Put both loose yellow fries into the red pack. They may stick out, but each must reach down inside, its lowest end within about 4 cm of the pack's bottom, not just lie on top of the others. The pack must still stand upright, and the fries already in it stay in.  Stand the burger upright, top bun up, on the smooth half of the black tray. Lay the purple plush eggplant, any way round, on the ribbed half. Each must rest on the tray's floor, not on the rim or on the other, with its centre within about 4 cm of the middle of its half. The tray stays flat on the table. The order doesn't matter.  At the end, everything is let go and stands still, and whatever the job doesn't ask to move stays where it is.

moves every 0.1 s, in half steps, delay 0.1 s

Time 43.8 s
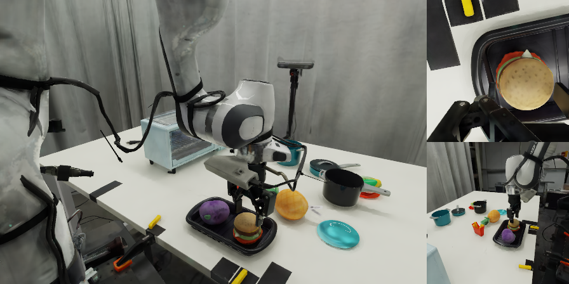C521 R520604382497600495436502577064e466449338

R488478431489482518475
R490496430489482518485
R489506434490484515495
R492512438490484515500
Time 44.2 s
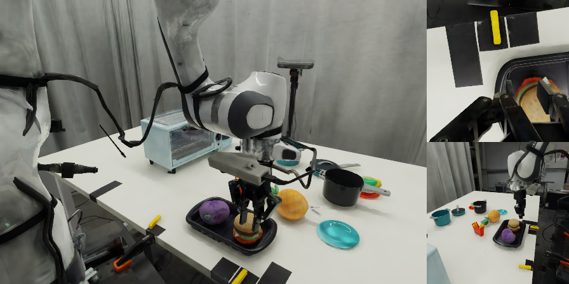C521 R518600370489598486430502572034e462447335

R496512449491484513500
R498516459493486512500
R502522470493486510500
R503524476495488510500
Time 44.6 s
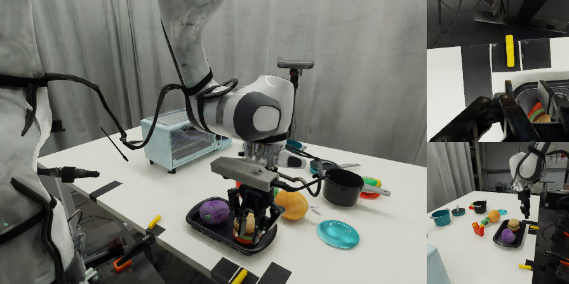C521 R516601362484596479426502568035e463447334

R506528484496488509500
R507528488496490509500
R508524491498492507500
R509526495498492507500
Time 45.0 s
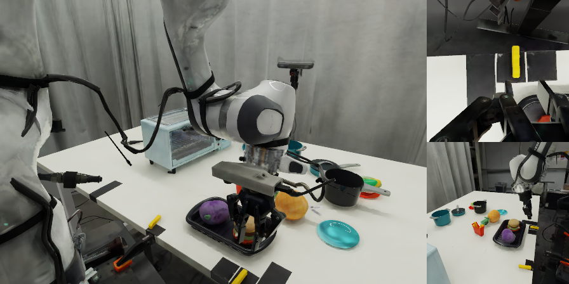C521 R516603358481595475424502565035e465448334

R510528499498492507500
R511530501498492507500
R509528504500492506500
R510524505501494504500
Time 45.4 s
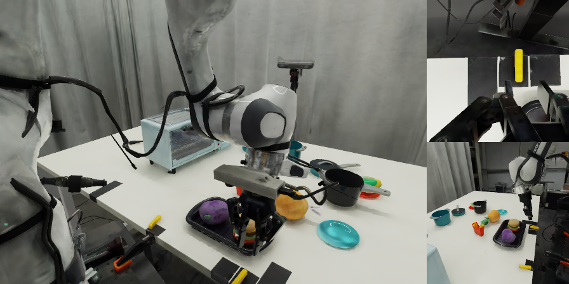C521 R516604357480594473423502563035e467449335

R510520505501494504500
R510516505
R508514506
R508514506
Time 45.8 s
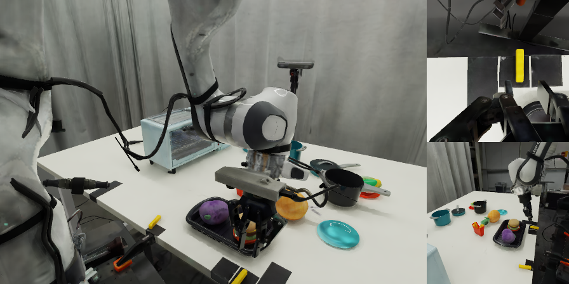C521 R516605357480594472422502562035e468450335

R506514507
R504510505
R502508506
R500502506
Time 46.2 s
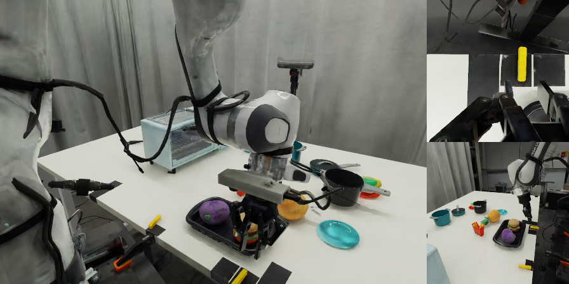C521 R517607357479594472421501561035e470451336

R499500504
hold
hold
hold
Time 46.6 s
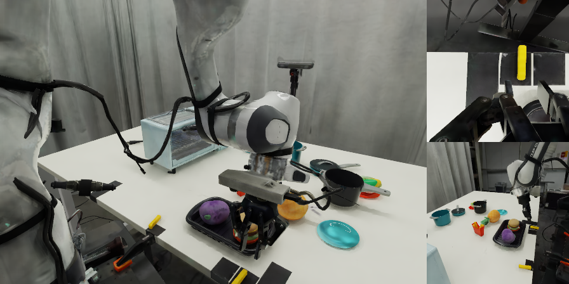C521 R517607357479594472421500561035e471451337

R496504499
R493512496502504499500
R485528492
R480540489
R480538489
R483538490
R488534493499504498500
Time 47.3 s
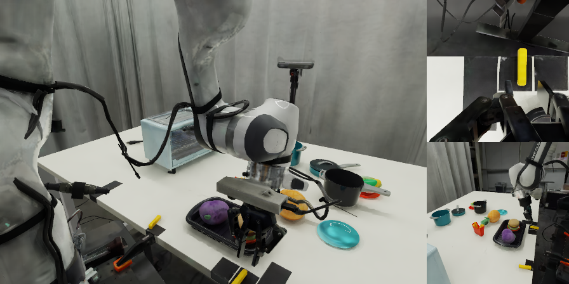C521 R515611356478594473421499562035e473452337

R491530496
R493528496
R495526497
R497524497
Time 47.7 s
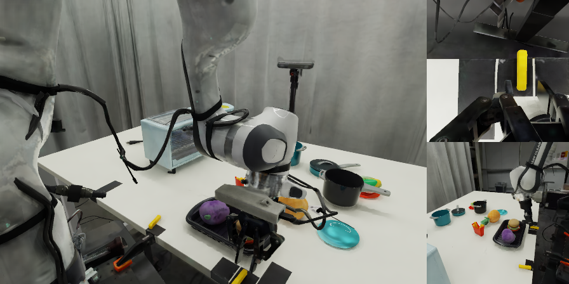C521 R514615355477594474422498562035e475454338

R499522498
R499522498
R500518500
R502514499
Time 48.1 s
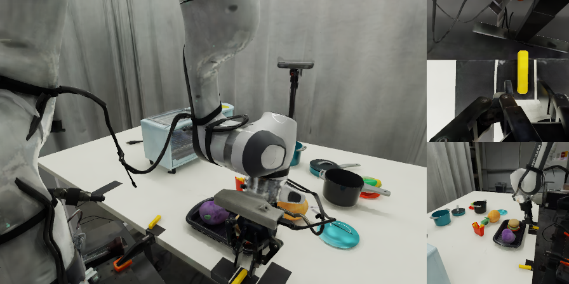C521 R514618355477594474422498562035e477456339

R502510501
R504508501
R504506501
R502506501
